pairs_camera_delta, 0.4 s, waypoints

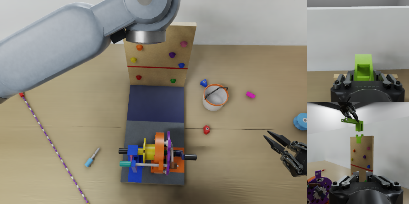R 312 91 691, -72 -60 35, 70 -64 32, 16. L 2 -236 630, 4 -32 95, 100 4 -3, 44. Camera 913, 0 -45 -90

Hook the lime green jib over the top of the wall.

R: position x=+0 y=+0 z=+0 rotation rx=+0.0 ry=-0.1 rz=-0.1 grip=-1 | L: position x=+2 y=+14 z=+27 rotation rx=-0.1 ry=-0.1 rz=-0.1 grip=-44
